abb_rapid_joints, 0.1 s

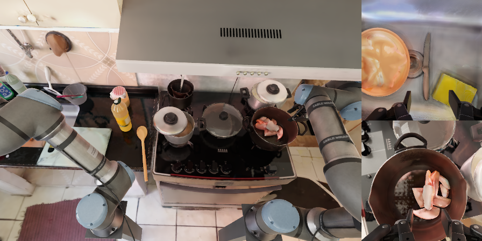R joints -102 -87 -107 -76 109 -88, 442 -500 255, 8 32 -94, 97 -25 0, 48. L joints -28 -125 -92 -47 82 57, 471 881 36, 17 2 -98, 9 -100 -1, 62. Camera -138 37 1062, 55 -1 -83, 2 -100 2
T_ROB_R: MoveAbsJ [-101.8,-86.7,-106.6,-75.9,109.0,-87.9], vmax, fine, tool0;
T_ROB_R: g_MoveTo 47.6;
T_ROB_L: MoveAbsJ [-27.7,-124.8,-92.1,-47.4,81.9,56.5], vmax, fine, tool0;
T_ROB_L: g_MoveTo 62.0;

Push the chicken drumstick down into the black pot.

T_ROB_R: MoveAbsJ [-100.0,-88.7,-107.3,-73.2,108.1,-87.0], vmax, fine, tool0;
T_ROB_R: g_MoveTo 6.7;
T_ROB_L: g_MoveTo 61.4;
